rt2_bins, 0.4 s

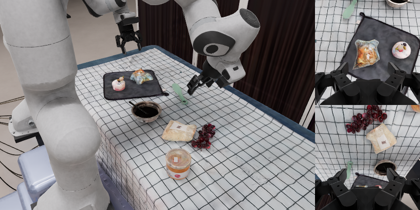R 494 -162 211, -3 45 -89, -100 -6 0, 85. L 505 390 151, 2 -45 -89, -100 -5 0, 85. Camera -56 -743 701, 43 69 -58, 84 -54 0

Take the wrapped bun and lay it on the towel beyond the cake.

1 128 128 128 128 128 128 0 128 128 128 128 128 128 1
